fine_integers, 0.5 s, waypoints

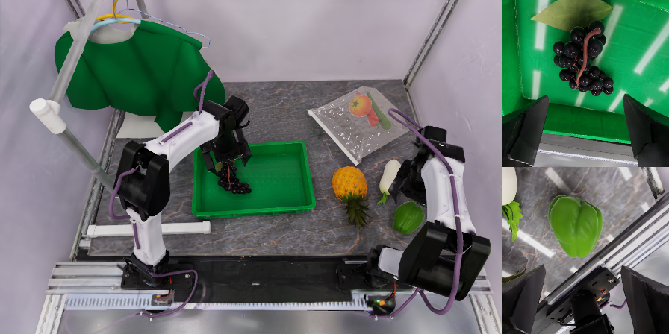R 166 -409 129, 4 -36 -93, -62 -74 27, 83. L 312 107 99, 17 5 -98, 34 -94 1, 83. Camera -178 10 942, 50 3 -87, 1 -100 -3
16573,-40906,12931,26418,-9035,2217,8326,31222,10682,9876,-30626,-5384,-2705,8321

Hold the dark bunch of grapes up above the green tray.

16573,-40906,12931,26418,-9035,2217,8418,30805,11426,5606,-30411,-6436,-2733,8386
